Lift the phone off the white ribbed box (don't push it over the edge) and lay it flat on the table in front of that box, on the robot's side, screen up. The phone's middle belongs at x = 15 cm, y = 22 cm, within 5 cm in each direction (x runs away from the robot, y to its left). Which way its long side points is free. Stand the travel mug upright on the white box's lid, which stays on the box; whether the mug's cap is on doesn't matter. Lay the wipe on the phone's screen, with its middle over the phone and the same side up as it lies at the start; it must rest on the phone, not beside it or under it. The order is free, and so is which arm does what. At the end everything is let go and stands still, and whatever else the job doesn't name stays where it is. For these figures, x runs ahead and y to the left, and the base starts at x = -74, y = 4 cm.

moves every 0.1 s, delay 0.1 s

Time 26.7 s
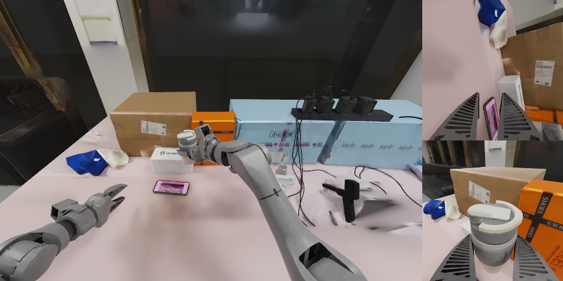C535 R464619410445542572578496562089e542599273 L407640361511551585515414550046e404583204 E500536

R448490542
R456500534502498501490
R464507526
R480513516
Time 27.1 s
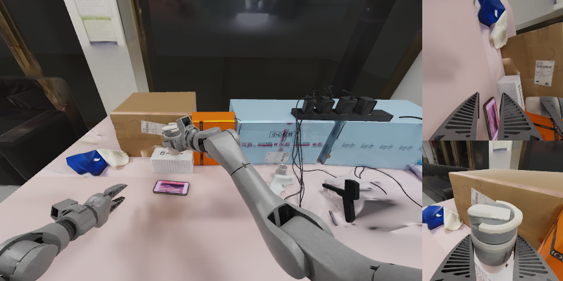C535 R445620424443542571577496564089e531588286 L407640361511551585515414550046e404583204 E500536

R489511507e503494510
R495508503e508499507
R504504505
R502499503
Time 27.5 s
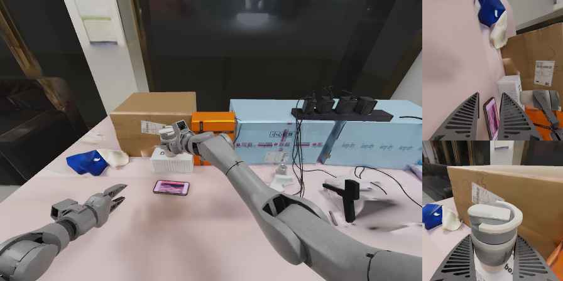C535 R441626427443541571576496564089e531585289 L407640361511551585515414550046e404583204 E500536

R499498501
R499498500
R499497500
R499498500
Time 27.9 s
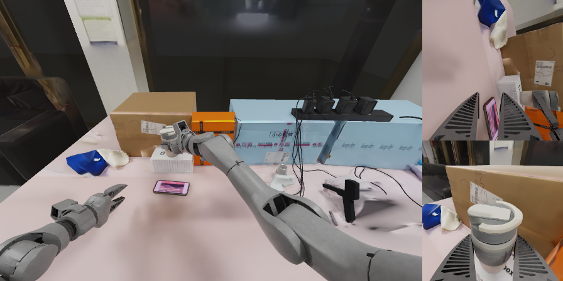C535 R442626427443541571576496564089e531585289 L407640361511551585515414550046e404583204 E500536

R499498500
R499498500
R499498500
R499498500
hold
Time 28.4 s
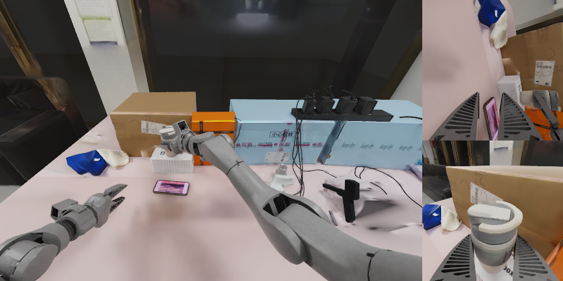C535 R442625427443541571576496564089e531585289 L407640361511551585515414550046e404583204 E500536

hold
hold
R500500500500500500532
R500500500500500500532
R500500500499500500528
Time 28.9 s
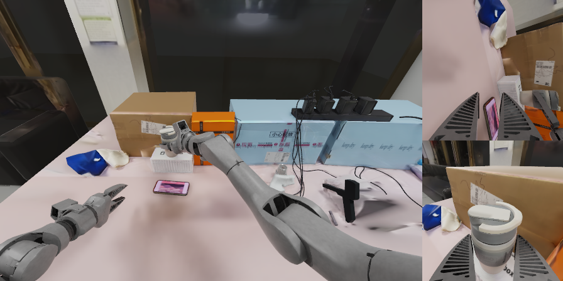C535 R441625427442541571576496564103e531585289 L407640361511551585515414550046e404583204 E500536

R500501500499500500505
hold
R501502500
hold
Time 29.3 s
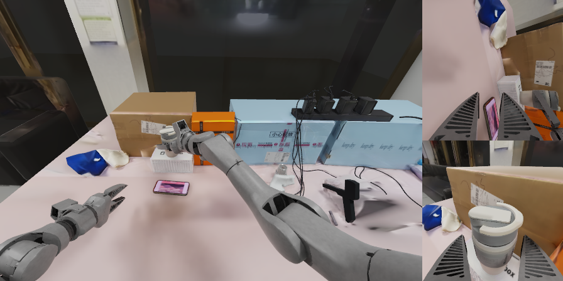C535 R441625427442541571576496564119e531585289 L407640361511551585515414550046e404583204 E500536

R506495493
R512490486
R525486470
R535481458
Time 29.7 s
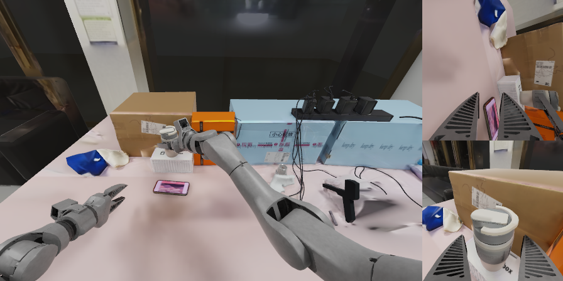C535 R444620424442540571577496564119e534588287 L407640361511551585515414550046e404583204 E500536

R545487457498501499500
R551494461498502499500
R558505467497504499491
R562514472496505498491
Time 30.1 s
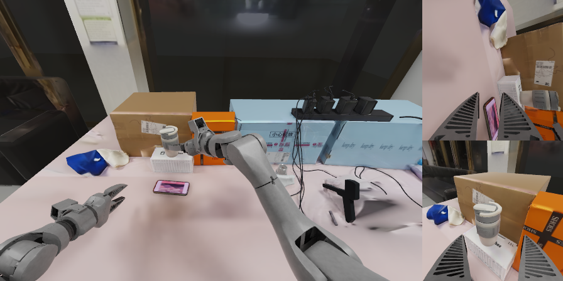C535 R463613409444541572578497562116e545598277 L407640361511551585515414550046e404583204 E500536

R564518474496505498488
R565519475496505498493
R565520475496506498490
R564520475496506498494
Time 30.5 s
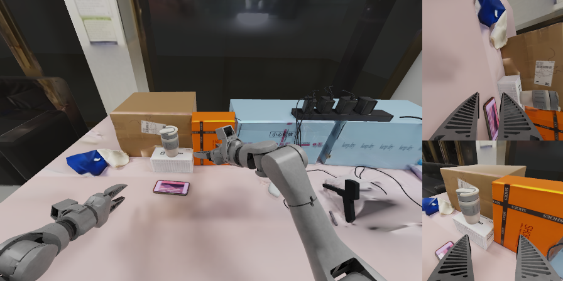C535 R491618402451546575583498555100e557604267 L407640361511551585515414550046e404583204 E500536

R564520475496505498490e533506474
R564519475496505498493e534504474
R565519475496506497490
R563520474495505498493
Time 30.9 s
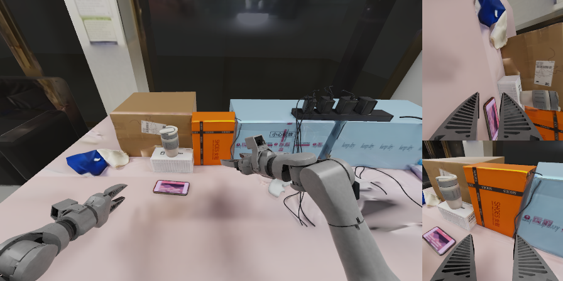C535 R519624394459550577588498548085e569606257 L407640361511551585515414550046e404583204 E500536

R562520475495505498490
R562520477496506498493
R559520479495506498490
R557520482495506498493
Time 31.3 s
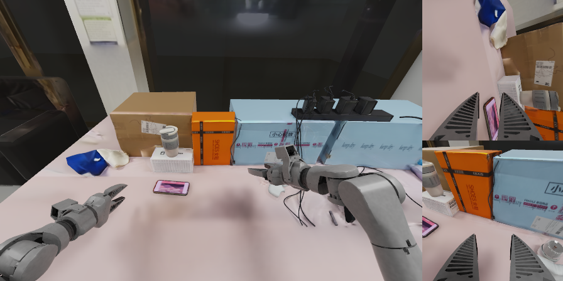C535 R547630387468555577592498539071e579606247 L407640361511551585515414550046e404583204 E500536

R555521486495507498492
R553523489495507498495e519494488
R547521492495507499492e517494493
R547520495495507498494
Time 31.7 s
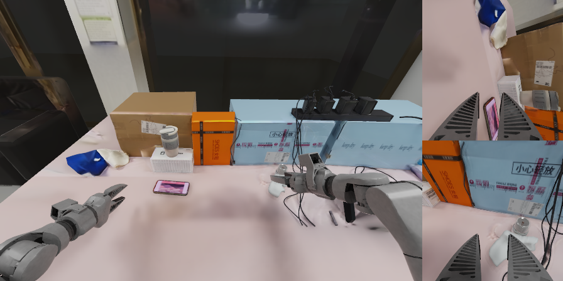C535 R570638383477560577595499530059e585604242 L407640361511551585515414550046e404583204 E500536

R531515497497505498500
R519510499498503499500
R510505499
R505501500
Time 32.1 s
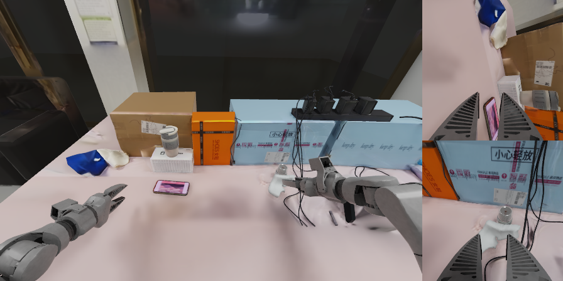C535 R581643382482563575597498524055e588603242 L407640361511551585515414550046e404583204 E500536

R502500500
R502500500
R502500500
R502500500
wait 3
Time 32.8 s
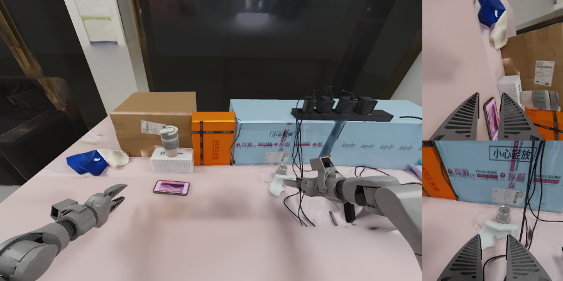C535 R582644383483564575597498524055e588603242 L407640361511551585515414550046e404583204 E500536

hold
R499506504500500499492
R498513509500500499492
R495524518
R495532524499501500500
R495530523
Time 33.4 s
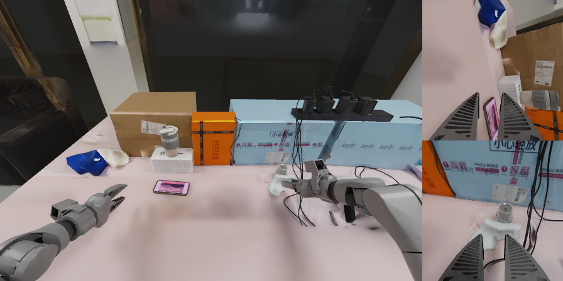C535 R581652387484565575597497524046e587604244 L407640361511551585515414550046e404583204 E500536

R496523522
R497515515e501499509
R498508509e503499505
R500502504500500499460
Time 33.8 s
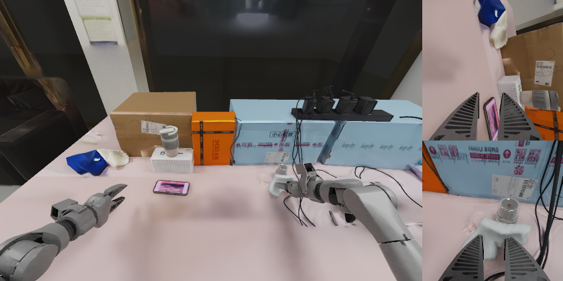C535 R579661393484565574597497523046e585604249 L407640361511551585515414550046e404583204 E500536

R498500502500499500460
R498500501500499500475
R497500500500500500480
R496500500500500501480
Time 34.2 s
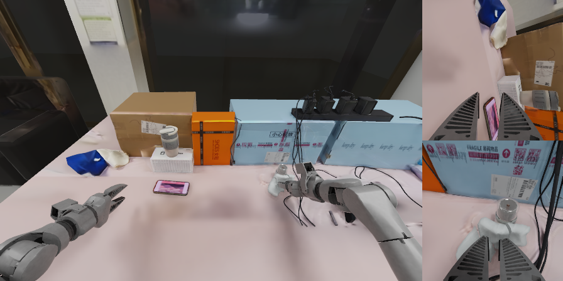C535 R580661394485565574597497523021e586604249 L407640361511551585515414550046e404583204 E500536

R496500500500500501480
R497500500
R498500500
hold
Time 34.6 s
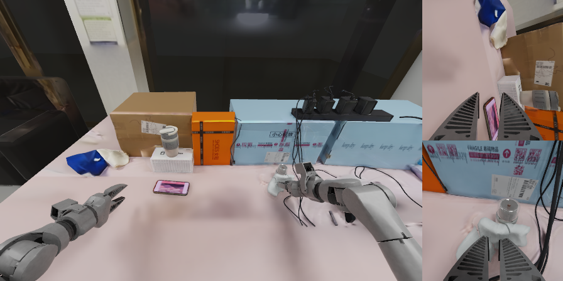C535 R579661394484565575597497523021e586604249 L407640361511551585515414550046e404583204 E500536

hold
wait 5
R500491499
R501482498
R499466498
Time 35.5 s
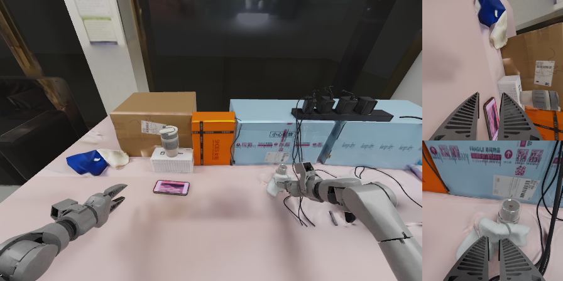C535 R578660394484565574597498523021e585604250 L407640361511551585515414550046e404583204 E500536

R495455497
R477461497
R460472497
R440484497500498500490e477506509
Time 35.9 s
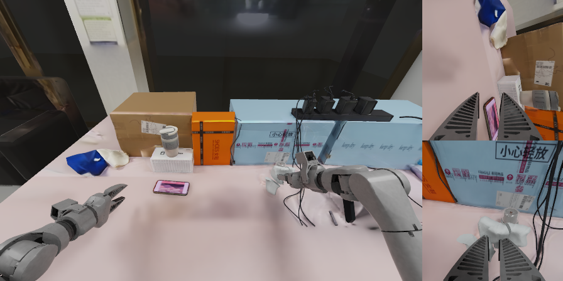C535 R573646392485565574597497523021e584604253 L407640361511551585515414550046e404583204 E500536

R432490498e485503508
R433493498
R433494499
R432493500
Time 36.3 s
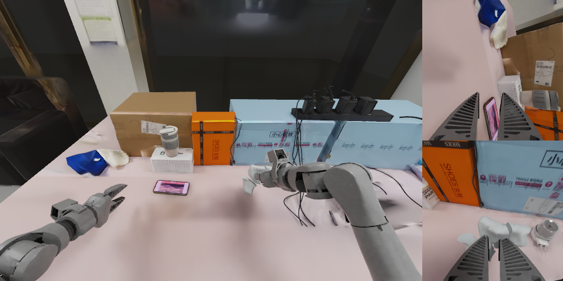C535 R544643390484566574597497524021e574606257 L407640361511551585515414550046e404583204 E500536

R431493500501499501490
R430495500
R430495500
R430495500
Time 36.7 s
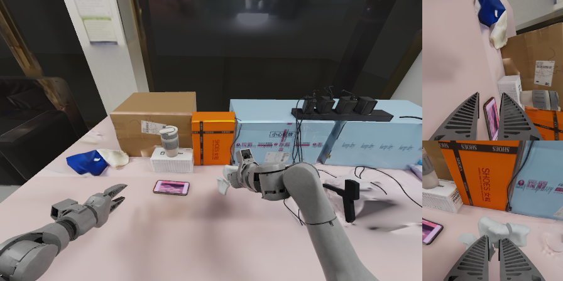C535 R515642388483565574596496526021e557606259 L407640361511551585515414550046e404583204 E500536

R430495500e456492502
R430496500
R431496500
R430497500
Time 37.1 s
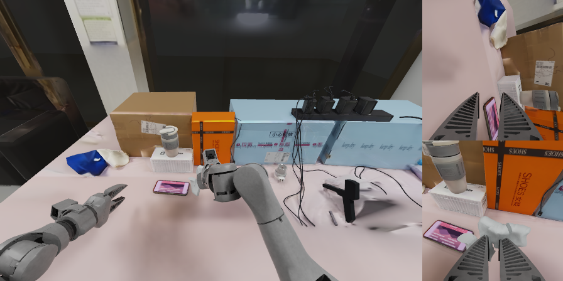C535 R486642387482565574596496526021e539602260 L407640361511551585515414550046e404583204 E500536

R430497500
R431497500e456475501
R430497500e455471501
R441502501
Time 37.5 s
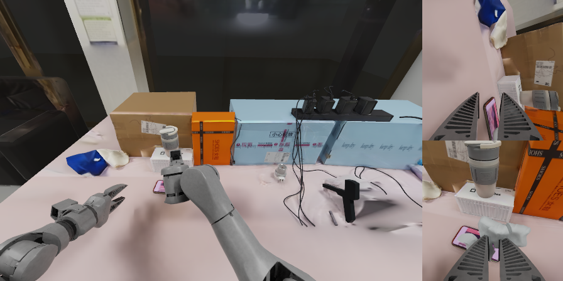C535 R458642386484565574597496525021e524595261 L407640361511551585515414550046e404583204 E500536

R459506506
R490518512
R511526516
R520531515
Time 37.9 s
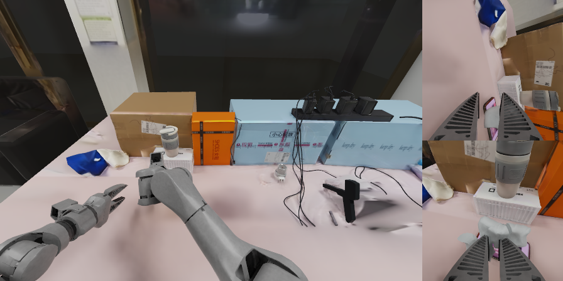C535 R444647387482565574597498526021e517589263 L407640361511551585515414550046e404583204 E500536

R518530512
R512521507
R507512505
R503504503
